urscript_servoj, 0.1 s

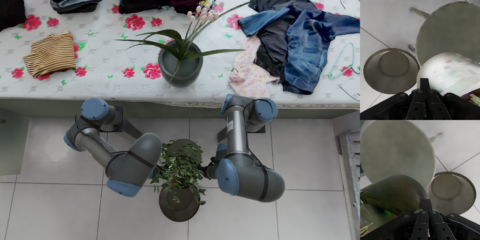R joints 77 -146 -140 20 73 206, -304 -134 -213, 0 30 -95, -64 -73 -23, 0. L joints -212 -149 -136 28 98 -161, -304 101 -214, 0 -29 -96, 64 -74 22, 0. Camera -276 8 1126, 24 -1 -97, 0 -100 1
servoj([1.3498, -2.5562, -2.4467, 0.3561, 1.2676, 3.5951]) # right
rq_move(255) # right
servoj([-3.6914, -2.5924, -2.3655, 0.4938, 1.7178, -2.8066]) # left
rq_move(255) # left

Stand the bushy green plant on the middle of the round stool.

servoj([1.3415, -2.5699, -2.4777, 0.4071, 1.2592, 3.5881]) # right
servoj([-3.6526, -2.6003, -2.3889, 0.5490, 1.7131, -2.7712]) # left
